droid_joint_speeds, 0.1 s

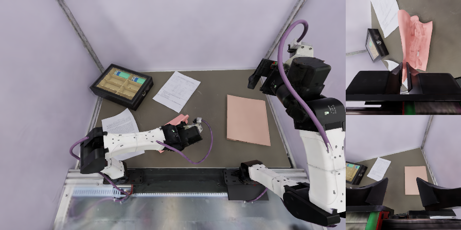R joints 11 59 92 -54 17 15, 279 -295 413, 92 -11 -37, -17 -97 -14, 85. L joints -73 91 67 -47 -43 0, 204 52 145, 72 -1 -69, -63 -43 -65, 9. Camera -111 16 847, 49 4 -87, 0 -100 -4

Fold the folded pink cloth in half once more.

[0.00, 0.00, 0.00, 0.00, 0.00, 0.00, 0.00, -0.31, 0.38, 0.04, -0.09, -0.22, -0.45, 1.00]
